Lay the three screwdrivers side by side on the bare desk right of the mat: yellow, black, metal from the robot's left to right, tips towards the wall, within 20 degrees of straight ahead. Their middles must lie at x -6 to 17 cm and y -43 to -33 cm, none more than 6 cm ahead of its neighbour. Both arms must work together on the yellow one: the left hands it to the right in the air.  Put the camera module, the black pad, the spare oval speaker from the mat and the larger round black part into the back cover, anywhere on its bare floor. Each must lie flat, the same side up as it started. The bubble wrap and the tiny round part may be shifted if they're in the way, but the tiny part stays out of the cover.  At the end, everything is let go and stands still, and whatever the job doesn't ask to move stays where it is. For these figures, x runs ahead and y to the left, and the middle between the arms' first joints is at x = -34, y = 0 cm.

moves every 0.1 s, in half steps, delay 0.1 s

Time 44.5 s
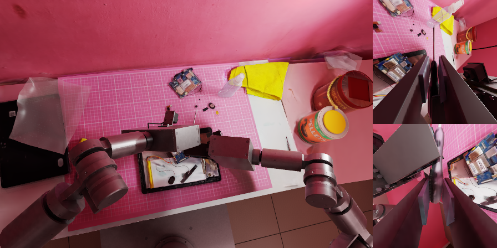C574 R525651269415550516548587489016e625640213 L528651282571565528570429487011e440624214

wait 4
L500500500500500500515
L500500500500500500515
L500500500500502500508
hold
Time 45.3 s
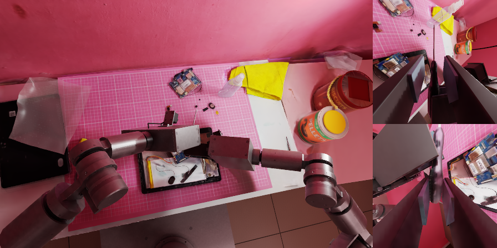C574 R525651269415550516549587489016e625640214 L528651281571565528569429487025e440624214

hold
hold
L490494496
L481486493
L477484492500498502500
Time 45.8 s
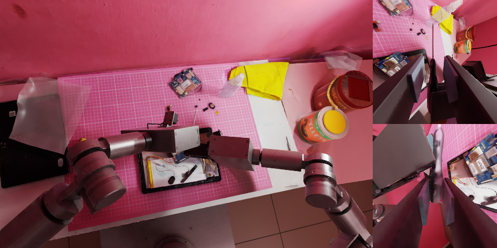C574 R525651269415550516549587489016e625640214 L527649281571565527569429487025e439624214

L487492496
L490490496500500500516e476492508
L485482493500500498516e470490509
L487486496500500500506
